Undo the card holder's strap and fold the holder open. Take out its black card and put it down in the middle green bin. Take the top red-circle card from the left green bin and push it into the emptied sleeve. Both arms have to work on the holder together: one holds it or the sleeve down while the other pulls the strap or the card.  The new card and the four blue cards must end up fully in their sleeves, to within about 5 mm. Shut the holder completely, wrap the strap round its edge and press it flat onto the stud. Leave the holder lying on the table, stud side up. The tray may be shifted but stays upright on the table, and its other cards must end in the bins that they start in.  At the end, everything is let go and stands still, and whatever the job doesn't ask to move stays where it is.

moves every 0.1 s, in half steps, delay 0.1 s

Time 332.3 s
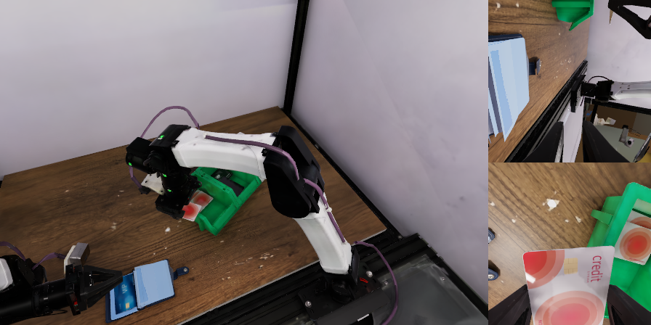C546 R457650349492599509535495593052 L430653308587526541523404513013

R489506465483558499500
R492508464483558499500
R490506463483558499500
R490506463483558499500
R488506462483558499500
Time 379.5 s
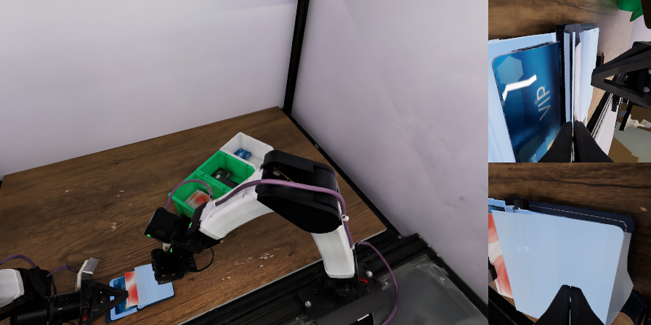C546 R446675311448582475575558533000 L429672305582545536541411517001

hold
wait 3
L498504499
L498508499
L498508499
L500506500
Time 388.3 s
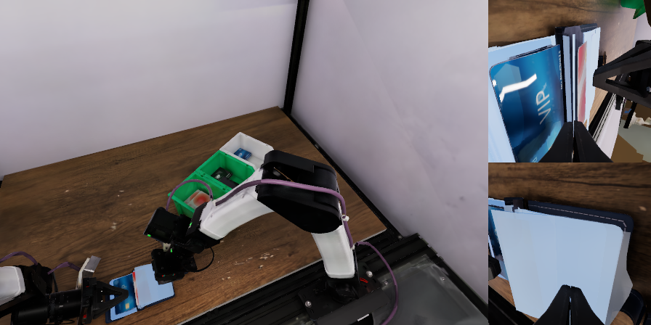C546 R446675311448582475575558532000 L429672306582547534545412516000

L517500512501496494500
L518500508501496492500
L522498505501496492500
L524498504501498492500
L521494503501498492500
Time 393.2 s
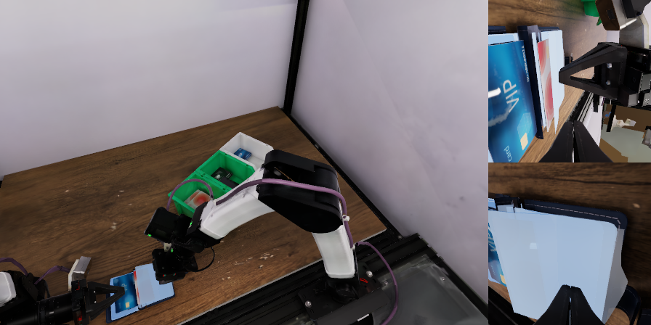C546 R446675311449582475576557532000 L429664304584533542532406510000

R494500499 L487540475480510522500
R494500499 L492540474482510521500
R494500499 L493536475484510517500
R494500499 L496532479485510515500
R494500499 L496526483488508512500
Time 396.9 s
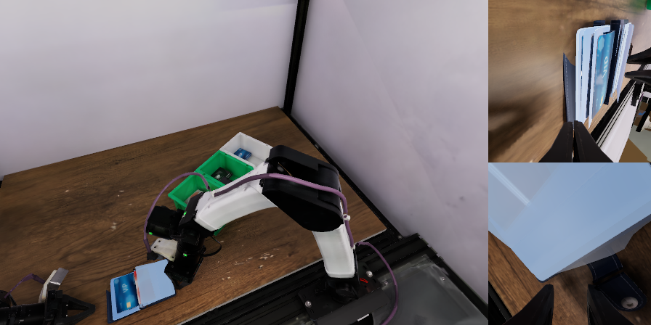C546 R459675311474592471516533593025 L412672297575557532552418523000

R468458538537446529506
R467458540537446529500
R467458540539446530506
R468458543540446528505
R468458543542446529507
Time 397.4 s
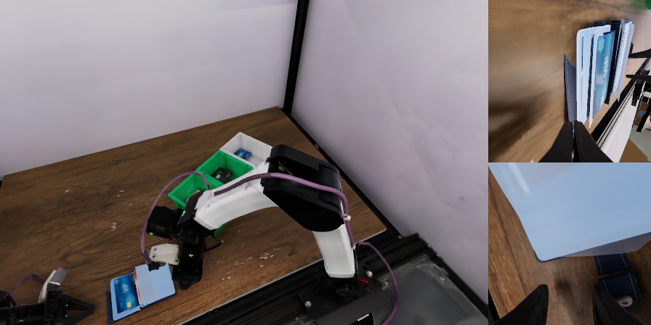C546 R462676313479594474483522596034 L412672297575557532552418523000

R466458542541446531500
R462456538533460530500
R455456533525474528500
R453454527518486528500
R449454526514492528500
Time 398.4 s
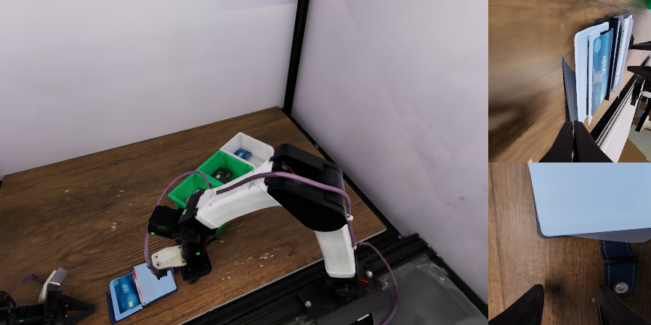C546 R464675318480597485460506591038 L412672296576557532552418524000

R458468506500500520500
R470482500499500513500
R487496494
R499502493
R504506491
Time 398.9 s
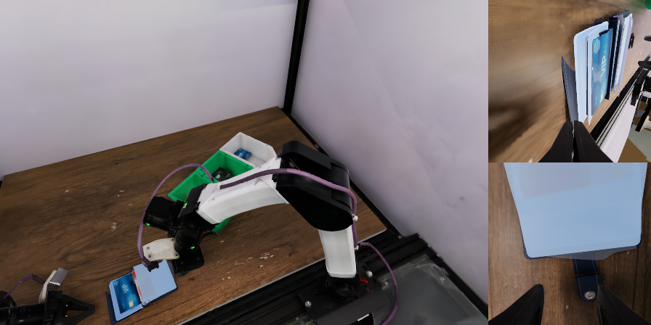C546 R458670319471595487460500591038 L412672296576557532552418524000

R506506492
R505506493
R506506496
R506506496
R505506498
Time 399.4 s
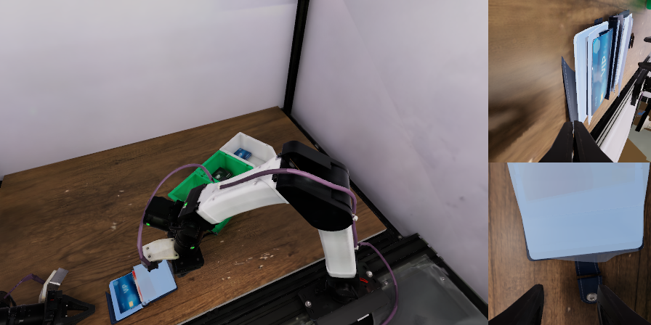C546 R458670319471595486459501591038 L412672296576557532552418524000

R505506498
R506506501
R507506499
R503508514499490497500 L509502500500490500500
R502510525499482497500 L515502500500482500500
R499512532499476497500 L520504500500476500500
R498512530501478498500 L514500502503478503500
R500518515501482498500 L503500508505486504500
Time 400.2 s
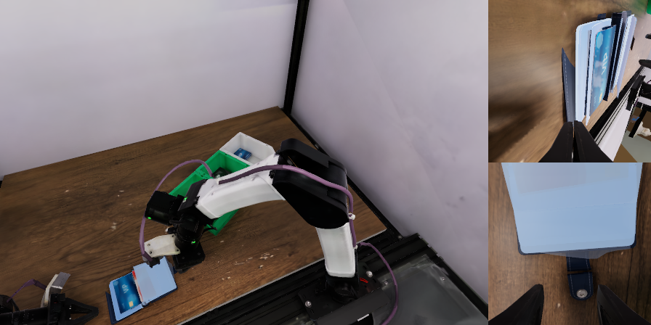C546 R457670323472594484454501589038 L414672295574557536548418530000

R501520503501486498500 L499500508505492504500
R500524500499490497500 L499502506505496504500
R500524500499494497500 L503502503503496503500
R499526502 L503502503
R497524503
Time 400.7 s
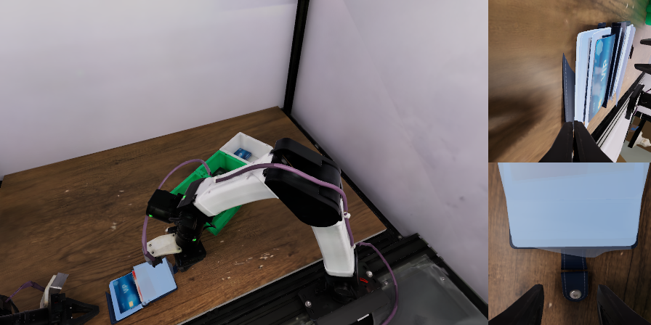C546 R458673323473595482450502587038 L414673296572558539548418532000

R497526503
R499524502
R501522503
R502520501
R504520502
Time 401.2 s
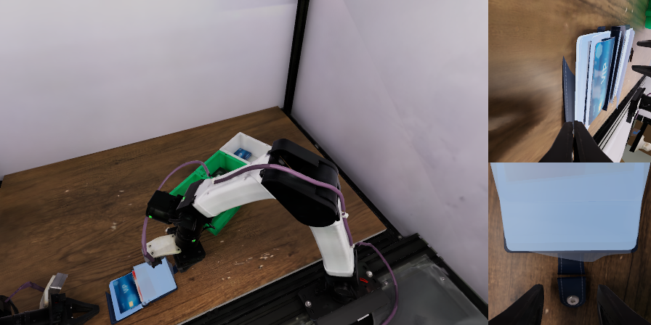C546 R457673323473595482450502587038 L414672296570558541549418531000

R504520500
R504518500
R506518501
R504510502
hold
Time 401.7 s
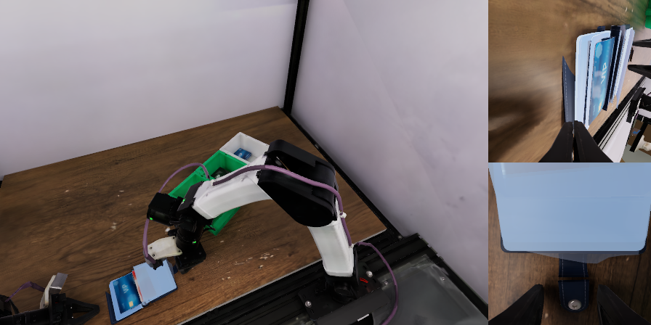C546 R458676323474595482449503586038 L414672296571558541549418531000

hold
hold
hold
hold
R498498499500500500462
R500498500500500500462
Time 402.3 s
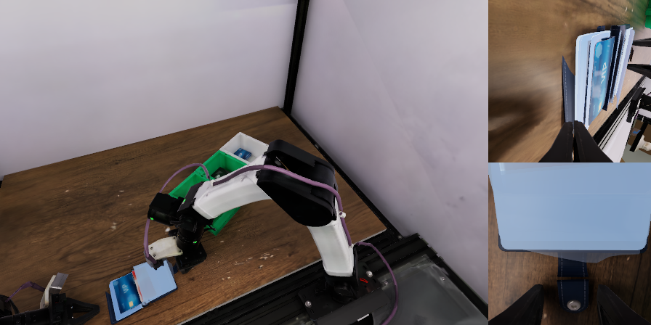C546 R458676323474595482449502586023 L414672296571558541549418531000

R500498500500500500478
R500498500500500500482
R500498500500500500482
R500498500500500500482
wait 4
R502496496496502509490 L503500499500512500500
R504494491489506519490 L502500501500522500500
R506490487485508529490 L502500501500522500500
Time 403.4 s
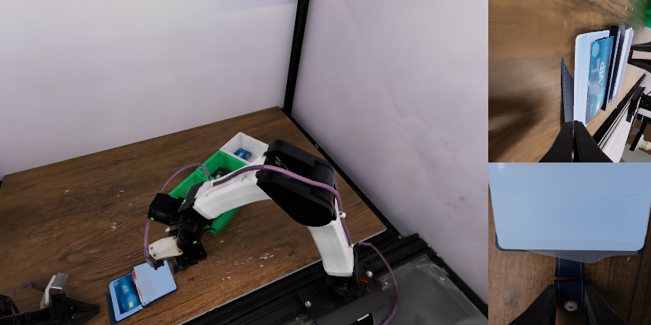C546 R458676323471594481449502586019 L415672296572557539549418530000

R507486484483510534490 L495502502502516501500
R504480482480510535490 L495506498501510503500
R499480482480510537490 L493506497499508502500
R495476481479510539490 L492508499498506504500
R494474480481510540490 L492508499498506504500
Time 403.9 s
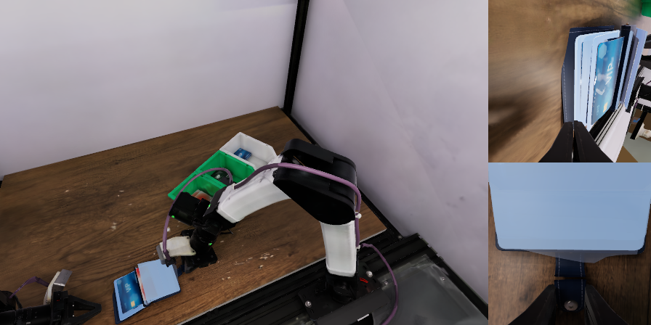C546 R461676321454585474454502589019 L415671297575556536549417526000

R490474483485508530490 L492506499
R485476489489506521490 L494504499
R481476494494504515490 L496502500
R482476496494502513490
R484476497496502514490
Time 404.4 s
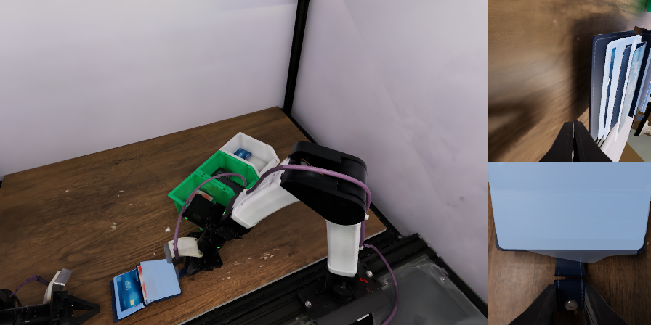C546 R462676319447579471456503590019 L414672297575558534552418525000

R484476497497500512490
R485478500497500512490
R487478501500500509490
R488482501501500507490
R493486501
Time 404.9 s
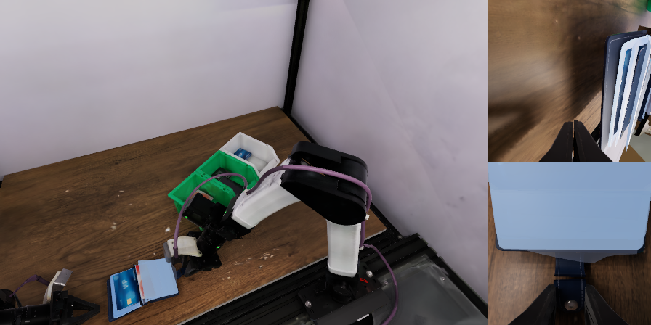C546 R460674319443576470456503590019 L414672297575558533552418525000

R497494501
hold
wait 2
L520502509
L536502518
L540502519
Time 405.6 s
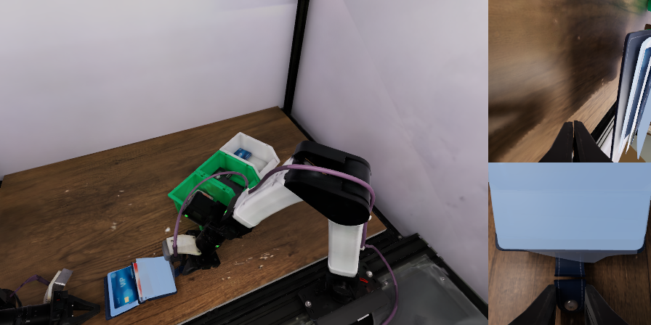C546 R460673319442576470456502590019 L416673297575558531552419525000

R500504500502500495490 L539500521503494499500
R500504500505500489490 L529496524504490500500
R500506500506500487490 L527496523505490498500
R498508504508502486490 L525496522505492498500
R504514500508500486490 L520496520505492498500
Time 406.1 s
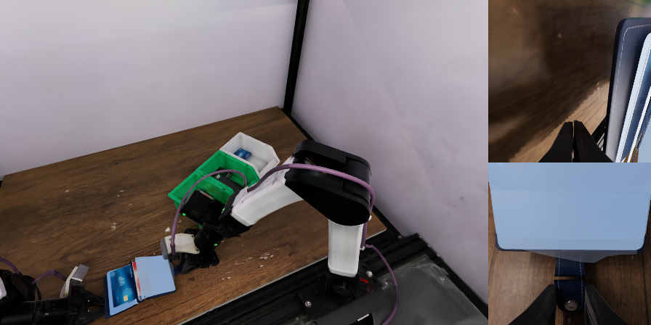C546 R459672320444577471457502590019 L422673299575559530553419526000

R507518499506500485490 L516496518505492498500
R507520499510500478490 L511494514507492499500
R504520500515500471490 L509494510508494497500
R501524498518498464490 L508492508508494497500
R503530497519498460490 L508492506506496496500
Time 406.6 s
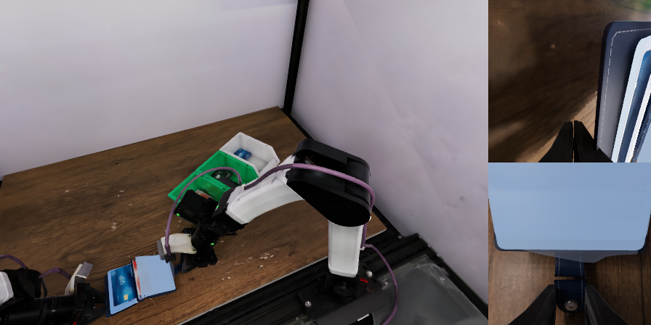C546 R459672320452584476458502591019 L423674301573560531554420527000

R508536497518498458490 L509492504505496493500
R512536497518500458490 L509490504505496493500
R514532497514500467490 L509490504507498494500
R515528500510500476490 L507492503506498496500
R515526500507500484490 L505494504
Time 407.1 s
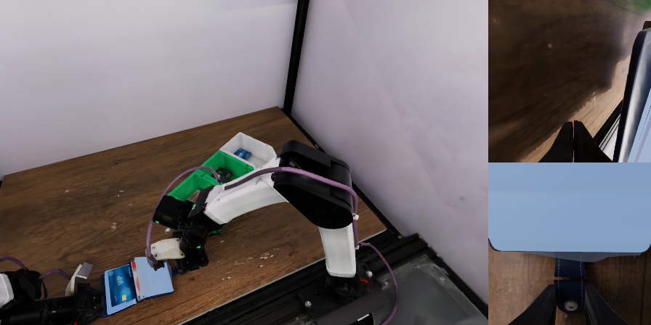C546 R459673320467593483457501590019 L424673301574558533552419526000

R513524501506500487490 L500498504
R509524500505500489490
R507522499504500491490
R505520498501500492490
R507514499501500494490 L496504498
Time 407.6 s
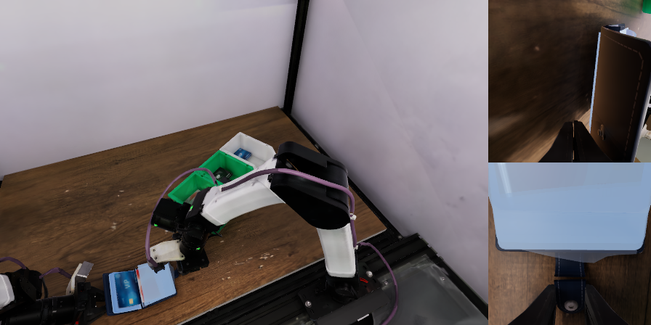C546 R460676319471594484457502590019 L425673302575557535551418525000

R505506502 L496504498
R504502502 L496504498
R504502502 L496504498
R504502502 L496504498
R504502502 L496504498
R504502502 L498504499
R504502502 L498504499
R504502502
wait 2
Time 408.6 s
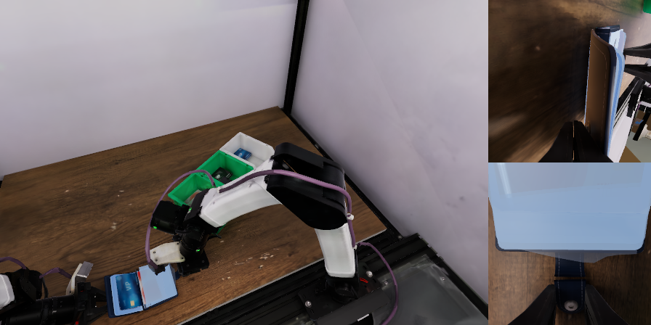C546 R460676320472595484457502590019 L425673301574557534551418526000

hold
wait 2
L505478502
L512458507
L525442513
L538430519
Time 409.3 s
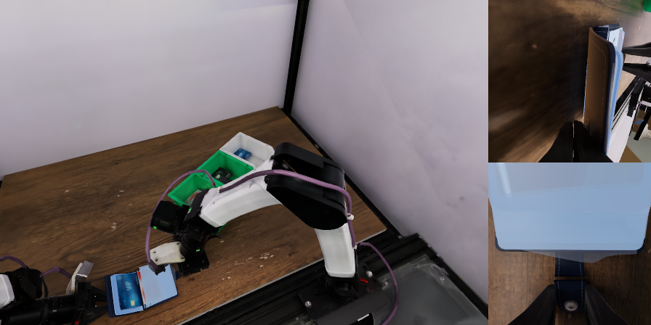C546 R460676320472595484457502590019 L426670302574558534553419524000

L551438524
L560448526493496495500
L568472534494494493500
L568490539496492494500
L545502531498488495500
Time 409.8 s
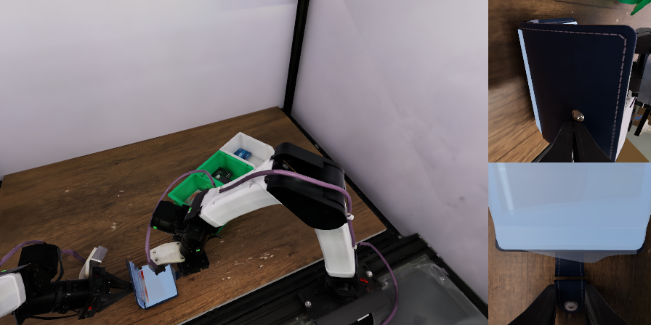C546 R460676320472595484457502590019 L438662306575559530554419523000

L533518523497488497500
L522524520501488498500
L523526517504492500500
L518530508504494500500
L508528508504494502500
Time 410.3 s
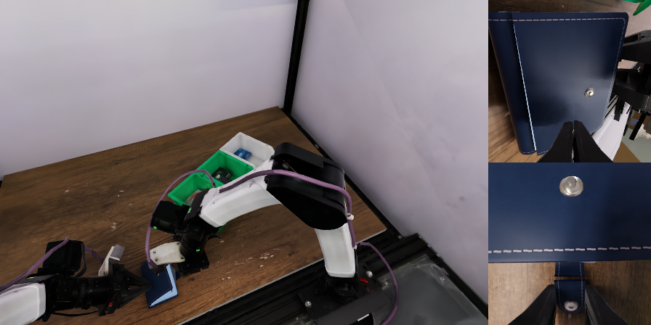C546 R460676320472595484457502590019 L444666308575559531552419526000

L501526507504494502500
L500518504504496502500
L500518500
L499518497
L498520495
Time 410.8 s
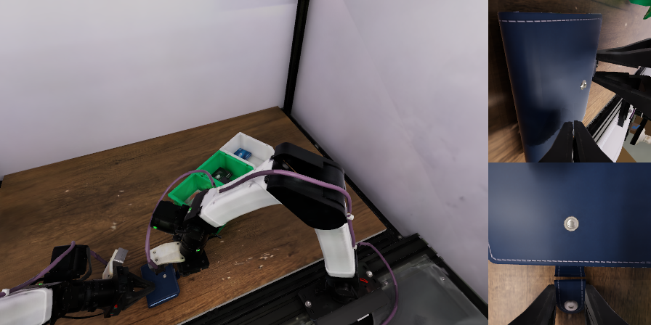C546 R460676320472595484457502590019 L444670308574559533552419527000

L497522492
L497516497
L499510497
L498504499
hold
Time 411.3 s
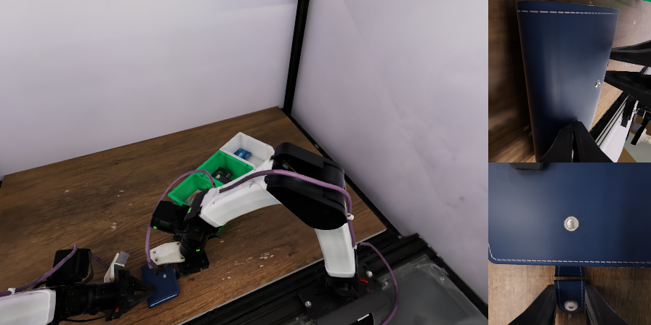C546 R460676320472595484457502590019 L444672307574559532552419528000

L499504497
L499504497
hold
hold
hold
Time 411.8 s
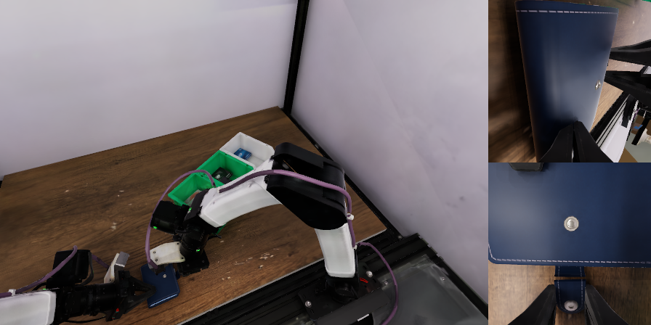C546 R460676320472595484457502590019 L444672307574558533552419527000

hold
hold
R500500500500500500515
R500500500500500500515
R500500500500500500515
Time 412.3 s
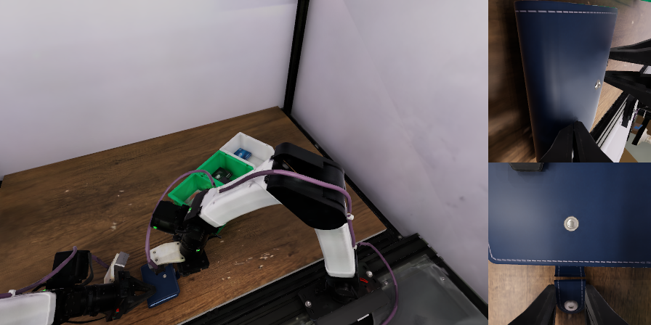C546 R460676320472595484457502590032 L444672307574558533552419526000

hold
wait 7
R508484506500504500500
R518470510500508500500
R518470510497522497500
R518470510496536494500
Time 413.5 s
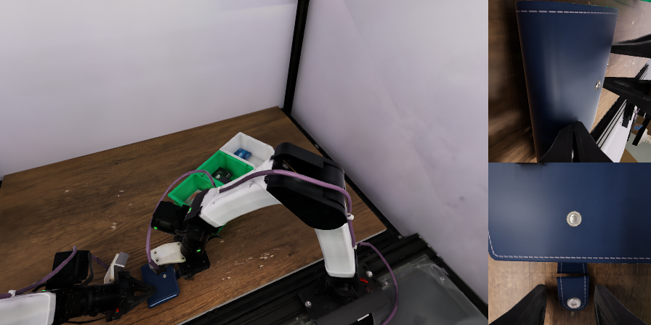C546 R462676320474595484459504591034 L444672307574558534552419526000

R511472509497546492493
R509476508495552491493
R509476508495556491492
R507474510495556491500
R504474506495558491495
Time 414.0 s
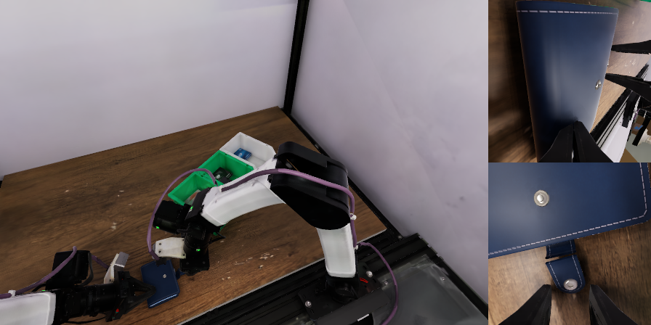C546 R464676321477597488488509599025 L444672307574558534552419526000

R502472505495556491500
R498472504497556492494
R497472507497556492500
R497474507500558491494
R498478510498558490500
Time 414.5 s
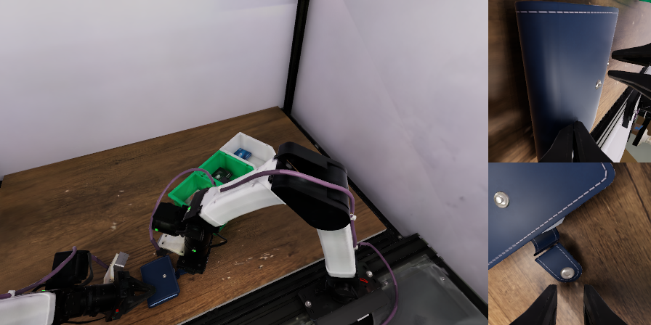C546 R466675321481598490521514597017 L444672307574559534552419526000

R497482507498558490495
R501486507496556489500
R505492504495556487495
R507494503496556485500
R507494503496556485500
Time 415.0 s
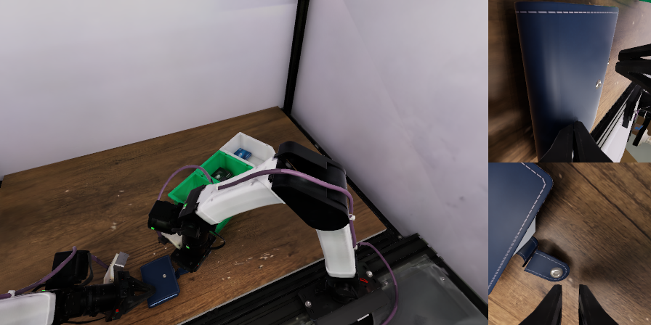C546 R466674322484598493552515584009 L444672307574559534552419526000

R507494503496556485500
R506494501496556485500
R508494501496556483500
R508496501496552483492
R508498501496548485492
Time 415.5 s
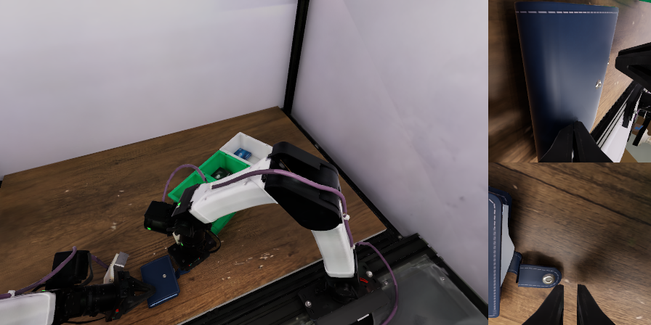C546 R466674322489599493577513562003 L444672307574559534552419526000

R508504501499534488500
R506508501501522492500
R504510500502512495500
R502510501502506496500
R500506500
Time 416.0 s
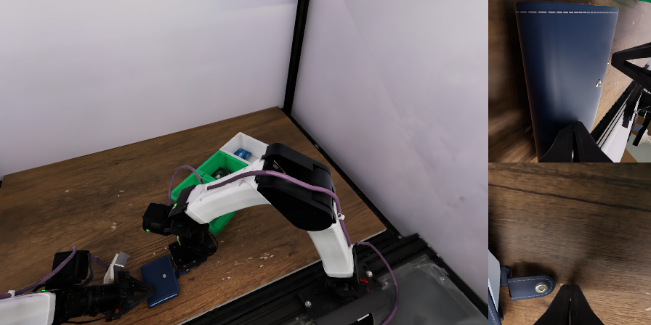C546 R466676322493599492586510550000 L444672307574559534552419526000

hold
hold
hold
hold
R495498498
R487498494
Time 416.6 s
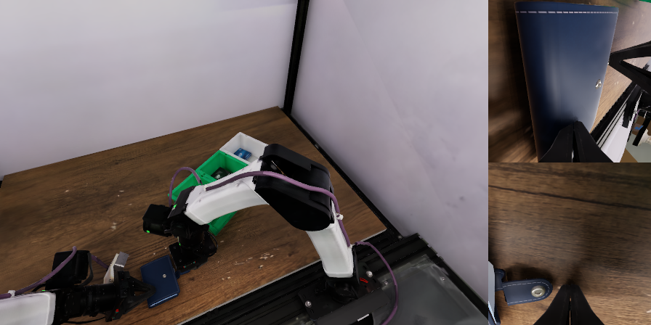C546 R467677322493599492587509549000 L444672307574559534552419526000

R482498492
R477496492
R483492495
R485488494
R482480492
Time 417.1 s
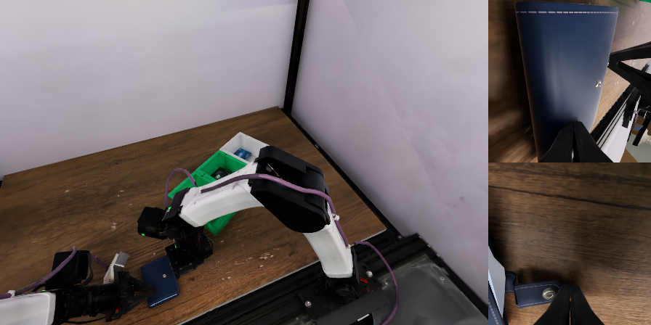C546 R465677321495600494587507549000 L444672307574559534552419526000

R480474491
R474464489496498509500
R471460487492498518500
R467456486487498529500
R464448487482498540500
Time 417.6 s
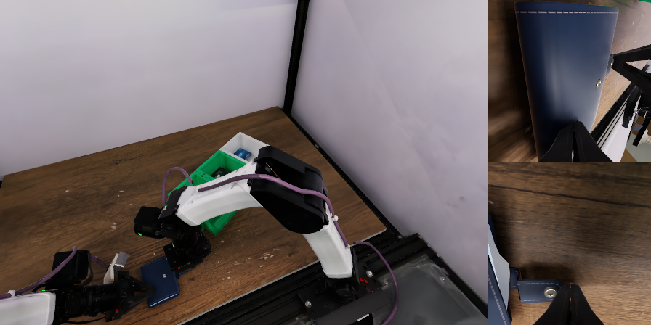C546 R465675321497600494587506549000 L444672307574559534552419526000

R463440484475498552500
R462436483470496559500
R461444485477494549500
R465456491485494535500
R470466493491494525500
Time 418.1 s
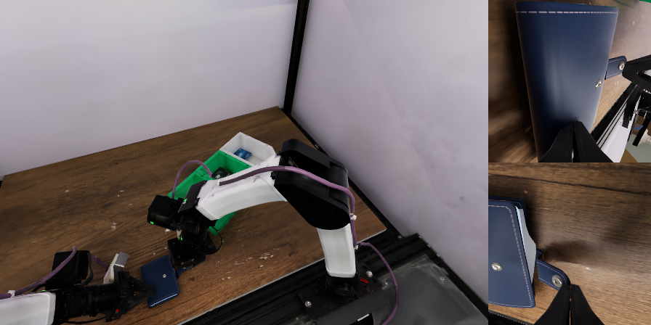C546 R462670319476596483585529545000 L444672307574559534552419526000

R477472497495494517500
R486474498496494514500
R489476500497494512500
R490478502500496511500
R492480503500498509500
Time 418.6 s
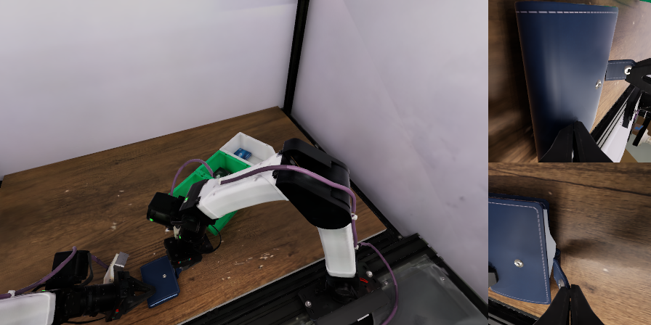C546 R460668318472594480582535546000 L444673307574559534552419526000

R497488501
hold
R504506500
R504508500
R502506501
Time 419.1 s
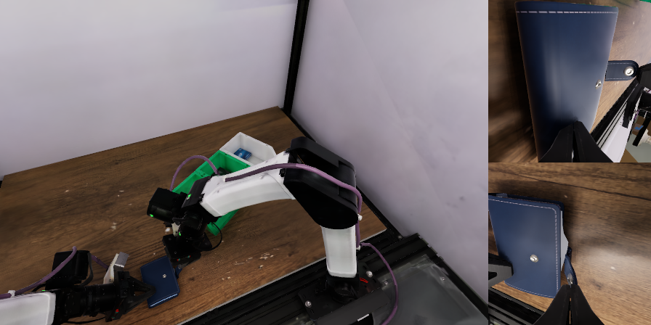C546 R459666318469593480580537546000 L444673307574559534552419526000

R502504501
R502504501
R502504501
R502504501
R502504501
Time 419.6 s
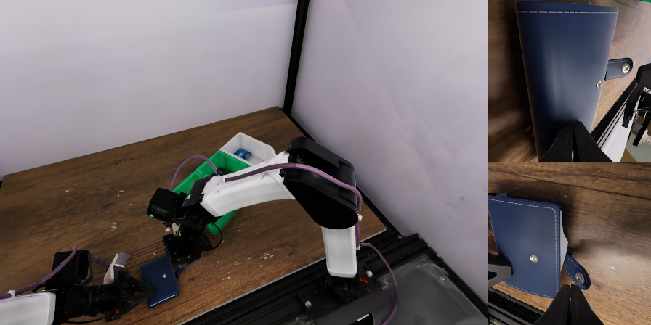C546 R459666318469593480580537546000 L444673307574559534552419526000

R502504501
R502504501
R502504501
R502504501
R502504501
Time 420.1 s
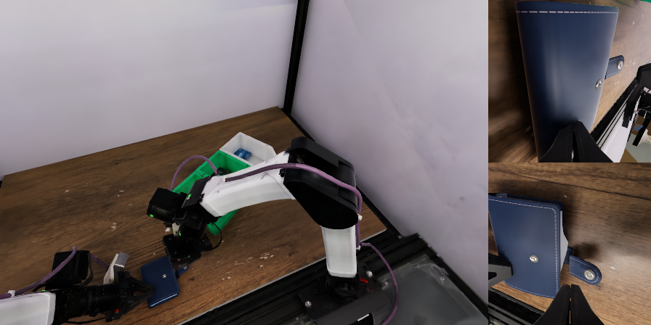C546 R459666318469593480580537546000 L444672307574559534552419526000

hold
hold
hold
hold
hold
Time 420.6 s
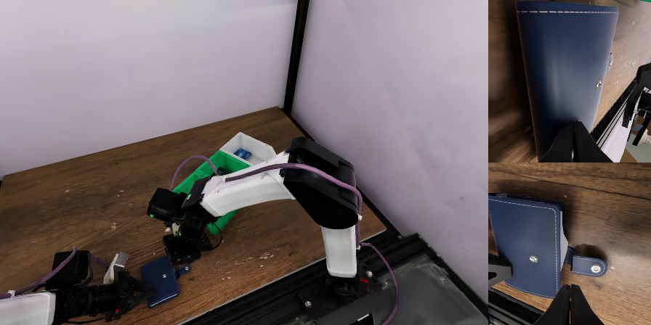C546 R459666318469593480580537546000 L444672307574559534552419526000

hold
hold
hold
hold
hold
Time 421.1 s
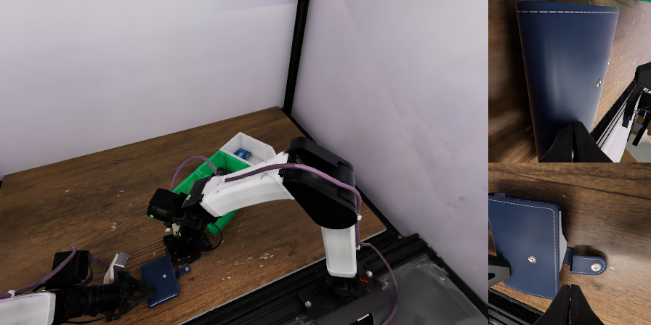C546 R459667318469593480581537546000 L444672307574559534552419526000

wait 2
R516508507507500488500
R532518516516500474500
R539530521520500463500
R534532522523498462500
R526524516519498471500
R519522506516496479500
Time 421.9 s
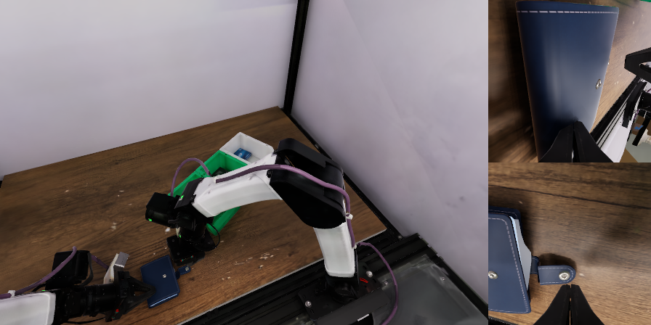C546 R464673322486598488586518547000 L444672307574559534552419526000

R512518499513496486500
R501516498511496490500
R497510497510496493500
R491506496508496497500
R485502494505498498500
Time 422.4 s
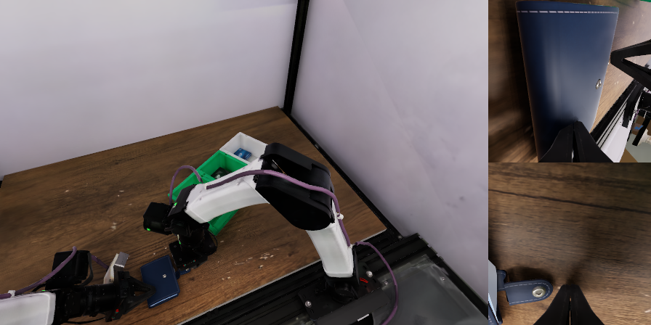C546 R466677323493599492587510549000 L444672307574559534552419526000

R485500494
R482498492
R483498488
R485498489
R490498489
